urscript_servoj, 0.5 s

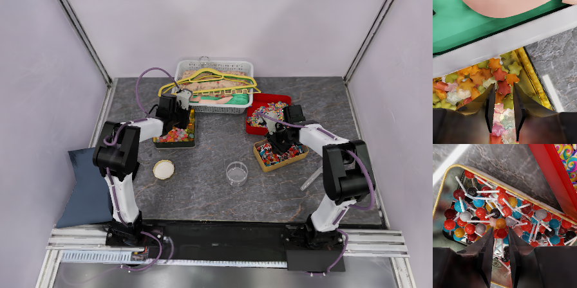R joints 11 99 58 -26 -17 -35, 341 -202 46, 32 38 -87, 76 -65 -1, 16. L joints -14 114 66 7 7 7, 480 168 44, 70 -30 -65, -40 -91 -1, 21. Camera -182 -24 989, 50 5 -87, 3 -100 -4
servoj([0.1848, 1.7226, 1.0078, -0.4502, -0.3031, -0.6035]) # right
rq_move(206) # right
servoj([-0.2501, 1.9959, 1.1593, 0.1274, 0.1198, 0.1212]) # left
rq_move(192) # left

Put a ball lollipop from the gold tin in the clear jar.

servoj([0.1847, 1.7199, 0.9984, -0.4356, -0.2980, -0.6044]) # right
rq_move(208) # right
servoj([-0.2502, 2.0288, 1.1620, 0.1233, 0.1226, 0.1212]) # left
rq_move(190) # left
